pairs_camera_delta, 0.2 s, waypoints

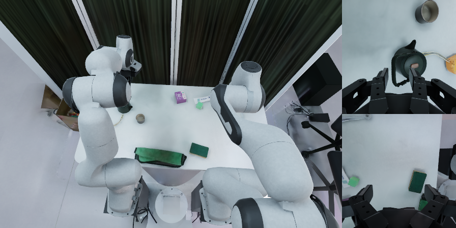R 274 -2 951, 0 49 87, -7 87 -49, 85. L -277 -165 1226, -10 71 69, -31 64 -70, 36. Camera 1141, 2 -48 -88

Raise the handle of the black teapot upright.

L: position x=-7 y=-8 z=+13 rotation rx=-1.8 ry=-1.0 rz=+1.0 grip=+1
